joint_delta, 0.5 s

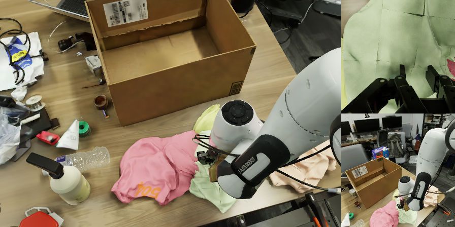R joints 14 22 2 -149 -16 173 38, 404 141 47, 3 -1 -100, 11 99 -1, 32. Camera 92 371 997, 48 -12 -87, -25 -97 0

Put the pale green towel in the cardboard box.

R440387573467556412454468
